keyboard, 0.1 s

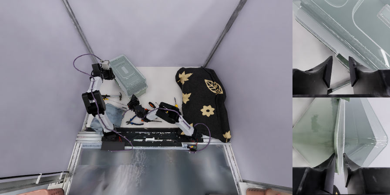R -128 872 506, -55 5 83, -3 -100 4, 18. L -321 811 688, 30 57 76, 95 -17 -25, 35. Camera 982, -1 87 49, 100 2 0

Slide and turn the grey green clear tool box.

R> a5 e3 x18 L> d7 w5
